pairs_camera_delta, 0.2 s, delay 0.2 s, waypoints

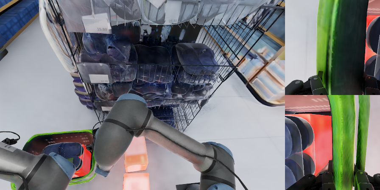R -355 409 964, -41 62 67, 89 14 43, 27. L -801 444 879, 12 60 79, 98 -22 1, 50. Camera 1399, 7 -63 -77

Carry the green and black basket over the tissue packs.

R: position x=+2 y=-2 z=-2 rotation rx=+0.0 ry=-0.1 rz=-0.1 grip=-13 | L: position x=+2 y=-4 z=-4 rotation rx=+0.2 ry=+0.1 rz=+0.2 grip=-13
